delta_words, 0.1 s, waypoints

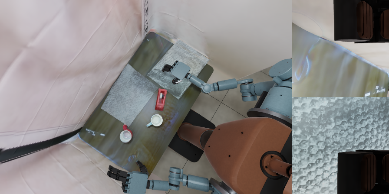R 186 1033 308, 3 100 -6, 48 -6 -88, 92, tips -75 -59 117, -100 -163 117, -77 -178 113, -14 -82 62, 5 -92 52. L -109 887 -305, -26 96 14, -95 -23 -20, 147, tips -81 47 121, -118 210 87, -92 222 82, -12 82 61, 8 91 53. Camera 1059, 0 99 14, 100 0 0

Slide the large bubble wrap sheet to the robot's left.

R right 3 down 5 ccw 1 tipright 1 open 3t500500500r500500500l500500500 L left 1 up 1 near 1 tipaway 0 open 1t500500500m500500500
